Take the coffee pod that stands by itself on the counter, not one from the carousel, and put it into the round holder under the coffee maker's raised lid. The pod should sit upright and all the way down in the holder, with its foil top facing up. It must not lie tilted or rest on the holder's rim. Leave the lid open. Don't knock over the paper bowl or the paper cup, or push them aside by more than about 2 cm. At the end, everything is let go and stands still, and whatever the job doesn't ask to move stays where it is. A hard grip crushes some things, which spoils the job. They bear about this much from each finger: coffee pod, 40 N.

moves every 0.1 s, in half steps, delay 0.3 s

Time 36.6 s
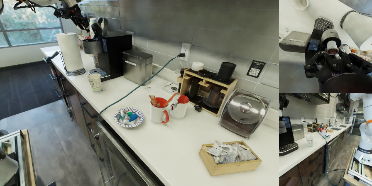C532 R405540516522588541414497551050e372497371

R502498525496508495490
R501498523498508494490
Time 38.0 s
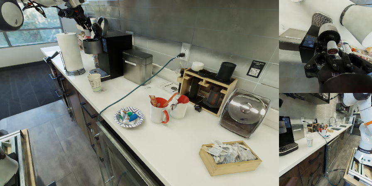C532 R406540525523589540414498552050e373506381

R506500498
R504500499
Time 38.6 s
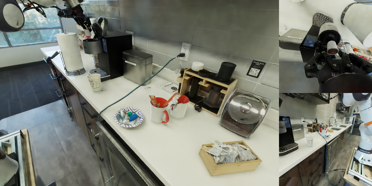C532 R406540525525588539416500554050e372507383

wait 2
R506510498
R510520499
R512530498
R513534500
R511532501
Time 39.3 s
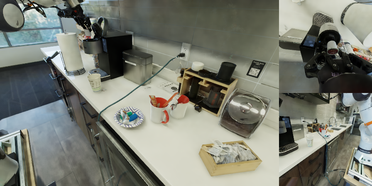C532 R406541525525589539416500554050e372507383

R509524501
R507520502
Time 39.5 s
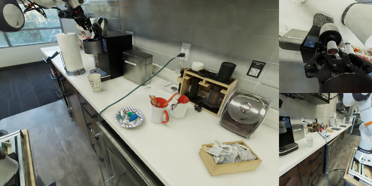C532 R407543525526589538416501554050e372507383

R504520501
R504520501
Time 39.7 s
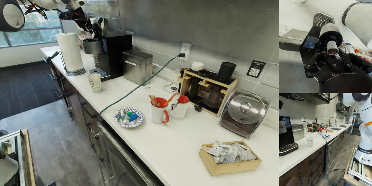C532 R407545525526589538416501554050e372507383

R504520499
R504518499
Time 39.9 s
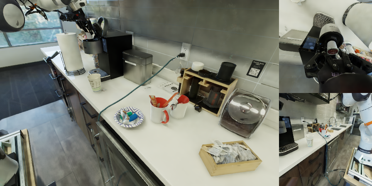C532 R408546525526589538416501554050e373507383

R503512497
R503508497
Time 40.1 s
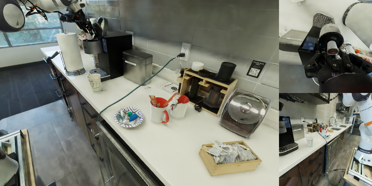C532 R408548526526589538416501554050e373507383

R503504497
R505502496
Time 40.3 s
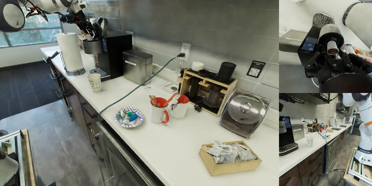C532 R408549526525589538416501554050e373507383

R505500496
R505500496
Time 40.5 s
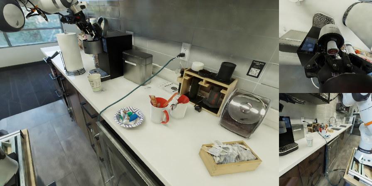C532 R407549526525589538416501554050e373507383

R503500495
R499500492
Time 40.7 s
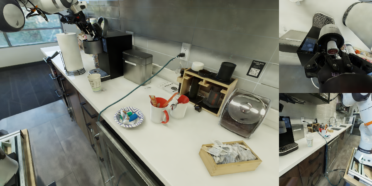C532 R408549526525589538416501554050e373507383

R496498493
R494498496
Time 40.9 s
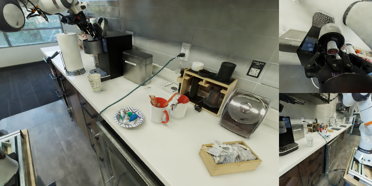C532 R409549526526588539416501554050e373507382

R495498497
hold
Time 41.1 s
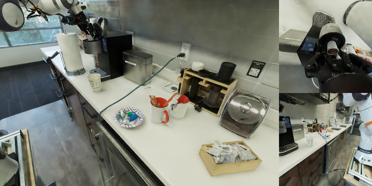C532 R409549526526588539416500554050e373506382

hold
hold
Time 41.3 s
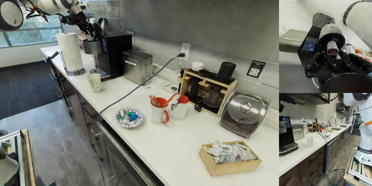C532 R408549525525588539416500554050e373506381

R501508502
R501512502
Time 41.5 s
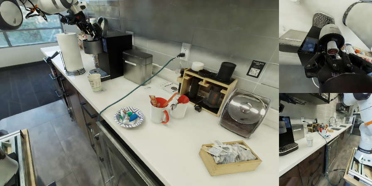C532 R408549525525588539416500553050e373506381

R501516502
R501520502
R501514502
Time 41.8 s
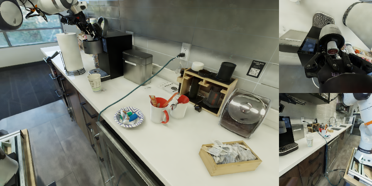C532 R408550525525589539416500554050e373506381

R503514501
R503514501
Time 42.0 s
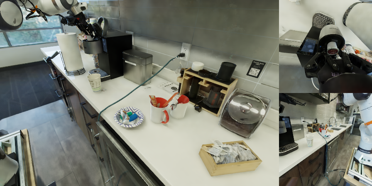C532 R408551525525589539416500554050e373506381

R503512501
R501512502
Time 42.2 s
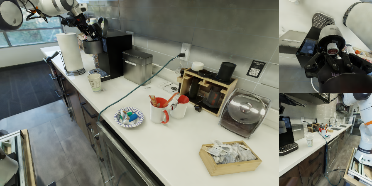C532 R408552525525589539416500553050e373506381

R501512502
R501508502
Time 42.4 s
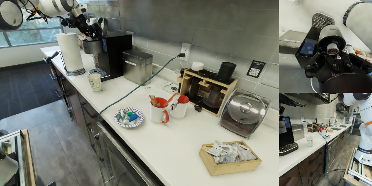C532 R408554525525589539415500553050e373506381

R503504501
hold
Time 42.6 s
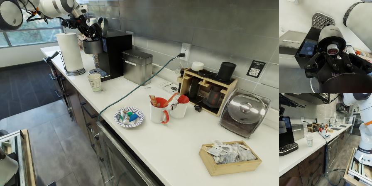C532 R408555525525589539415500553050e373506381

hold
hold
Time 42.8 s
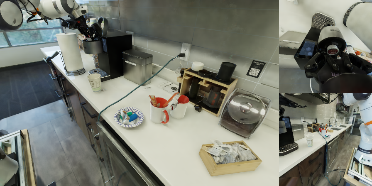C532 R408555525525589539415500553050e373506381

R500500500500500500517
R500500500500500500517
R500500500500500500517
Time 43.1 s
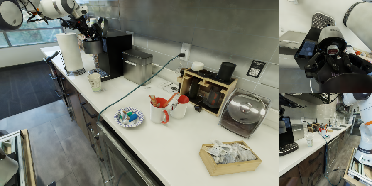C532 R408555525525589539416500554050e373506381

R500500500500500500508
hold
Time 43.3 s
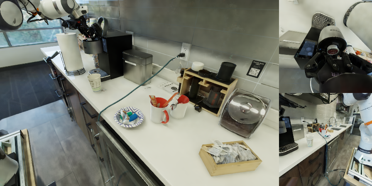C532 R408555525525588539416500554058e373506381

hold
hold
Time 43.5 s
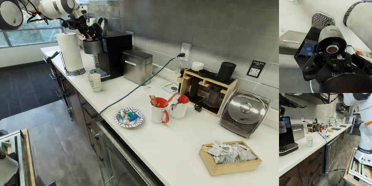C532 R408555525525588539416500554067e373506381

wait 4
R496482495
R493466490
R484444476500500500506
R475428460498500501506
R463426443496500501520
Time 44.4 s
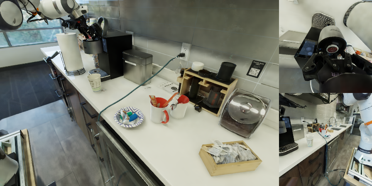C532 R408554525525588540416500554066e373505380

R454430429494500502516
R456446428494500502513
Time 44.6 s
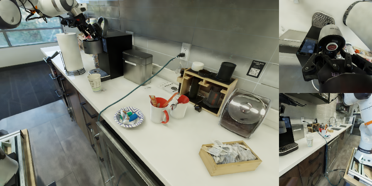C532 R407548524525587541416499553072e373503378

R459462431494500502500
R472484450495500504500
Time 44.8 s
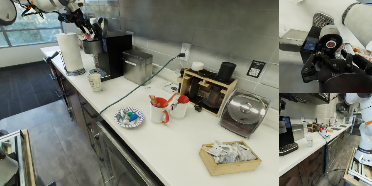C532 R405542521526587542415499553085e371500375

R481500466495502504500
R487508479495502504500
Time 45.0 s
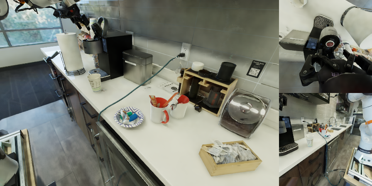C532 R402537517526587542415500553088e370497371

R490512488495500504500
R491508492
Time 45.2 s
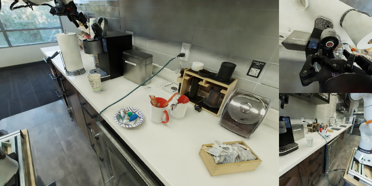C532 R401536514526587541415500553088e369495368

R492506494
R492502494
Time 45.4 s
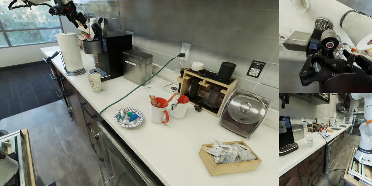C532 R401536513526587541416500553088e369495367

R492500496
R493500498
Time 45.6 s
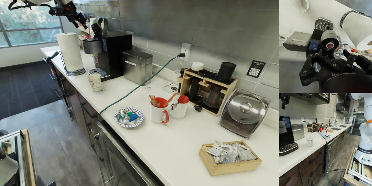C532 R401537513526588540416500554088e369495367

R496498499
hold
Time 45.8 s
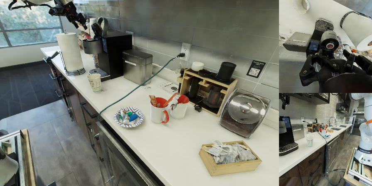C532 R400537512525588540416500554088e369495367

hold
hold
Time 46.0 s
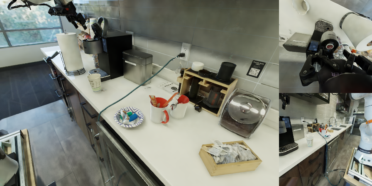C532 R400537512525588539416500554088e369494367

hold
hold
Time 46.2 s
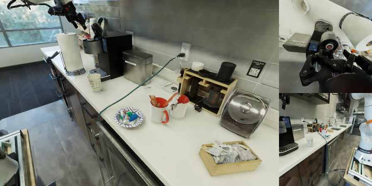C532 R399537512525589539416500554088e369494367

hold
hold
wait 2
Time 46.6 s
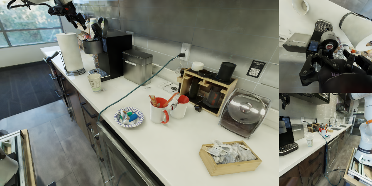C532 R399537512525589539415500553088e369494367

hold
hold
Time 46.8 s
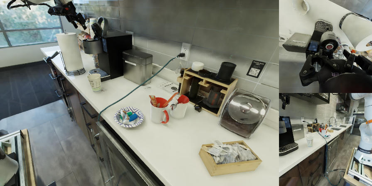C532 R399537512525589539415500553088e369494367

hold
hold
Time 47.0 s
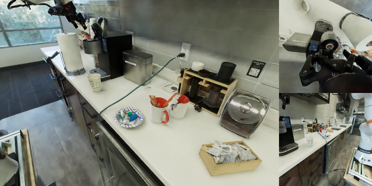C532 R400537512525589539415500553088e369494367

hold
hold
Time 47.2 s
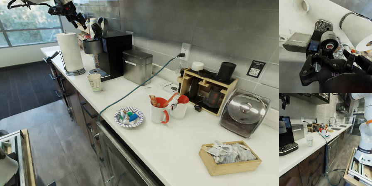C532 R400537512525588539415500553088e369494367

hold
hold
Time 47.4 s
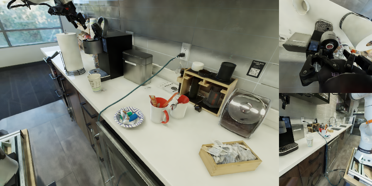C532 R400537512525588539415500553088e369494367

hold
hold
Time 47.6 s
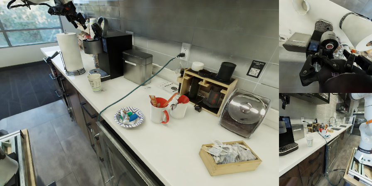C532 R400537512525589539415500553088e369494367

hold
hold
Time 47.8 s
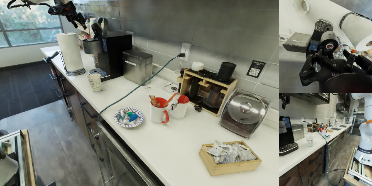C532 R400537512525589539415500553088e369494367

hold
hold
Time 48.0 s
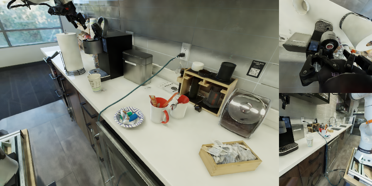C532 R400537512525589539415500553088e369494367

done
